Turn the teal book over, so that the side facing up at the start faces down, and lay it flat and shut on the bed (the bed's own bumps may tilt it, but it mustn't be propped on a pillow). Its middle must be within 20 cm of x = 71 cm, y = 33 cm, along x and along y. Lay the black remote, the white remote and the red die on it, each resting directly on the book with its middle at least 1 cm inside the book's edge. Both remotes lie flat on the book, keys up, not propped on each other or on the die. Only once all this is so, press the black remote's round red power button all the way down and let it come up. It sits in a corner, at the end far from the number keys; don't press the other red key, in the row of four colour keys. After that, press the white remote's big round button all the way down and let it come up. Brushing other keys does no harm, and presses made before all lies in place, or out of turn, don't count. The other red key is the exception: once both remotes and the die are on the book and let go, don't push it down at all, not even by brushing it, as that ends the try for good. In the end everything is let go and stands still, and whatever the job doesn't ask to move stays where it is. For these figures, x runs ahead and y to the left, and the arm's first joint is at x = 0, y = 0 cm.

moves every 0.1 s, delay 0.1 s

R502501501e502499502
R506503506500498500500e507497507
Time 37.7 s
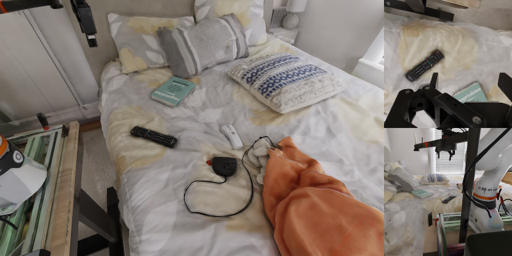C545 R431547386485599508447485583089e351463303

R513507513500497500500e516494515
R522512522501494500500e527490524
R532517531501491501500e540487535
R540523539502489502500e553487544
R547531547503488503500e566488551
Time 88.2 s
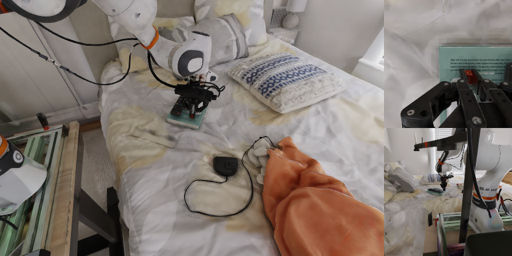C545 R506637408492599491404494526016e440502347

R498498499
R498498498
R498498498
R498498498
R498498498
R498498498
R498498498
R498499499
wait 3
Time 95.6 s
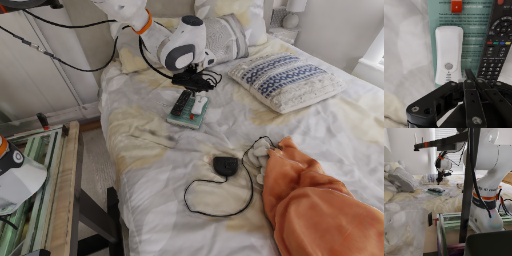C545 R509621430502596528404495526000e439496340

R519523510498500497500
R511518504497500497500
R508511501497500497500
R506505500497500497500
R506502500497500497500
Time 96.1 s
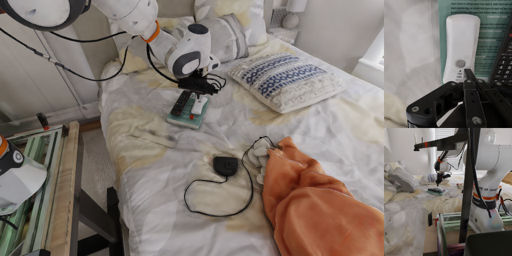C545 R513627433503596529404495526000e442503343

R505501499497500497500
R505502499497500497500
R503502499498501498500
R502502500
R501501500
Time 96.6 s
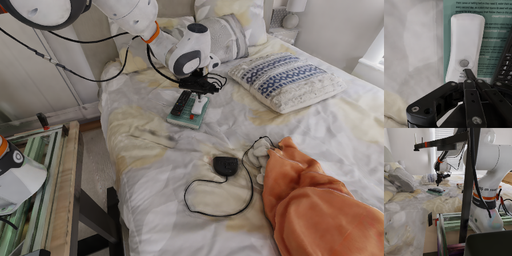C545 R514627433505596527403498526000e442503345

hold
R502504500
R503508501
R503512502
R502514502
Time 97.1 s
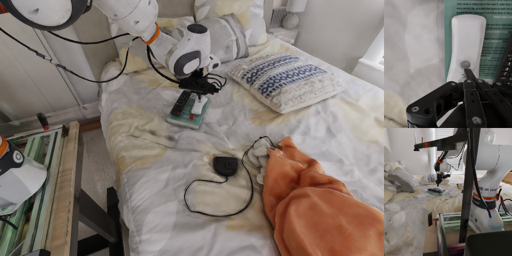C545 R515628433506596526404498527000e442504345

R501517502
R500518502
R500515501
R498515500
R498515499
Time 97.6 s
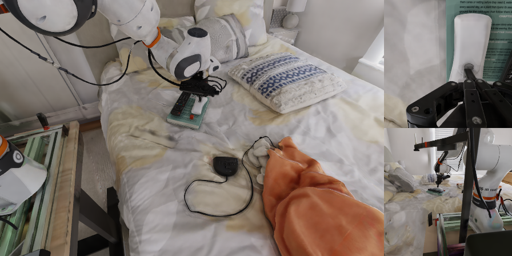C545 R516631434506596527404499527000e443506346

R497515498
R497515498
R497514498
R496514498
R496514497
R496504497
R496494497
R495482492498499501540
R493469487497499502540
R488457473495499503540
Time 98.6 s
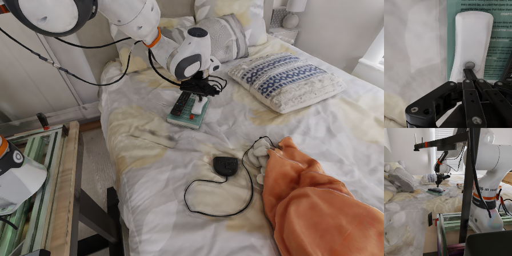C545 R516630434507596527404499527007e442505345

R483448460493500503540
R478447452493500504540
R473449448492500505540
R472460455494500505540
R471469464495499505534
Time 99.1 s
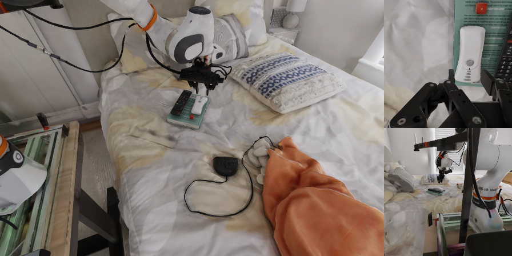C545 R517614424507598520404501527050e437494341

R473481476497499504525
R476489485499499504517
R478494490500499504508
R481496491500499504500
R483495492501499504500
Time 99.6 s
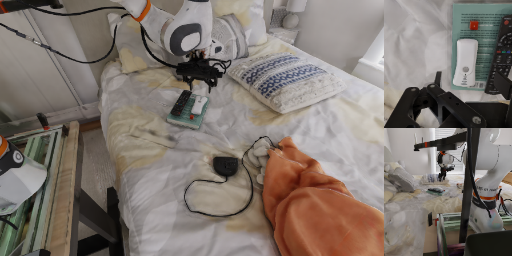C545 R515609418506598516404501527080e434488338

R484494493501499503500
R486494493
R490495495
R494497497
R497499499
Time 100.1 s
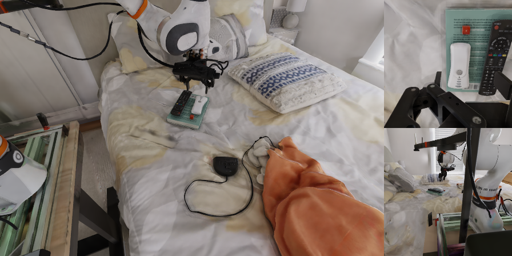C545 R511608416503598517404499527080e432486337

hold
R502501502
R503501502
R503501502
R503501502
R503501502
R503501502
R503501502
R503501502
R503501502
R503501502
R503501502
R502502502
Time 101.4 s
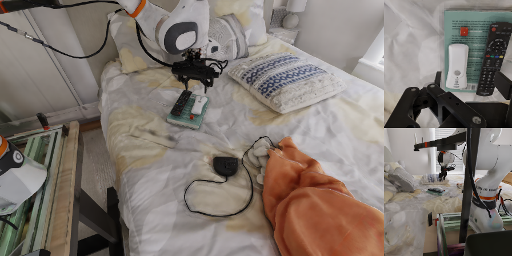C545 R510608416503598517403499526080e432485336

R501502501
R501502501
R501502501
hold
hold
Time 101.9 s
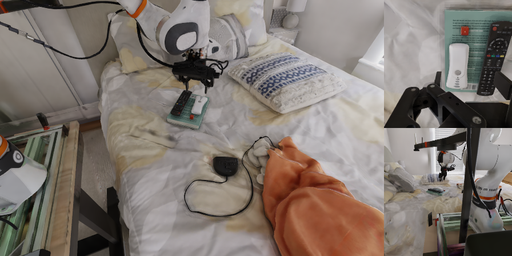C545 R510608416503598517403498526080e432485336

hold
hold
hold
hold
hold
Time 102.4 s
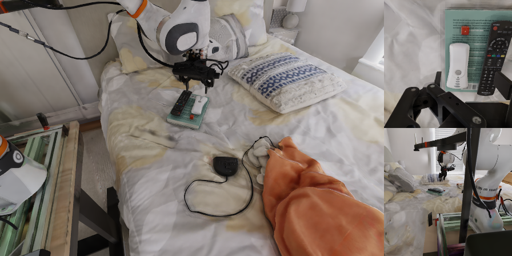C545 R511608416503598517404498526080e432486336

hold
hold
hold
hold
hold
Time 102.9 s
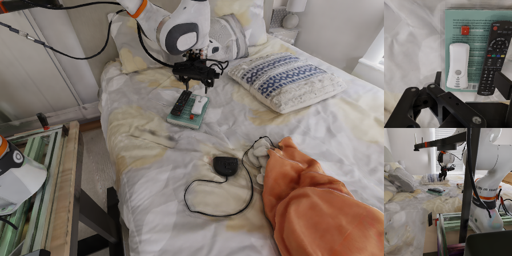C545 R511608416503598517404498526080e432486336

hold
hold
hold
hold
hold
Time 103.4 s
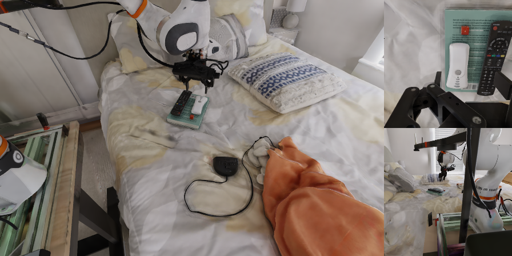C545 R511608416503598517403498526080e432486336

done
